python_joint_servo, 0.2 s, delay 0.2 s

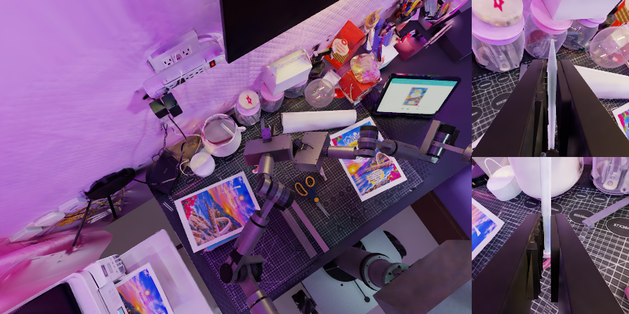R joints 154 -96 -108 -66 22 59 29, 521 79 134, 58 56 -59, 47 -82 -32, 5. L joints 25 78 -57 -82 -38 68 -43, 588 86 211, 50 -54 -68, -45 -83 32, 5. Camera 423 332 1151, 16 -10 -98, -56 -83 -1
right.servo_j([2.695, -1.667, -1.881, -1.158, 0.378, 1.034, 0.497])
right.gripper.move(0.005)
left.servo_j([0.429, 1.366, -0.994, -1.425, -0.666, 1.179, -0.743])
left.gripper.move(0.005)

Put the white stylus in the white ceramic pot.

right.gripper.move(0.030)
left.gripper.move(0.000)
